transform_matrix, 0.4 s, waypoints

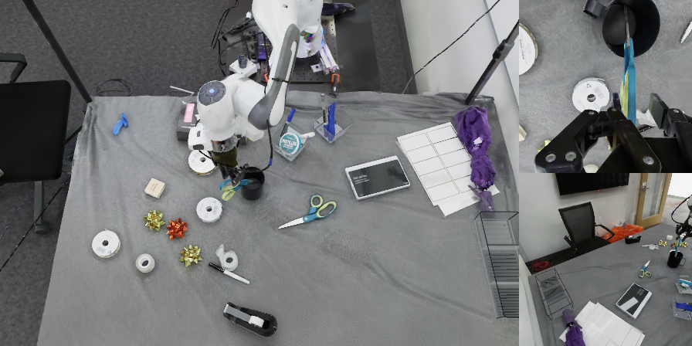R 631 -252 182, 19 9 -98, 70 69 20, 39. Camera 1208 -183 1381, -45 1 -90, 0 100 1
matrix: -0.690 0.699 0.189 0.631 0.721 0.688 0.087 -0.252 -0.069 0.196 -0.978 0.182; gripper: 0.039

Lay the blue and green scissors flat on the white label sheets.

matrix: -0.708 0.678 0.199 0.643 0.701 0.709 0.079 -0.253 -0.087 0.195 -0.977 0.142; gripper: 0.040
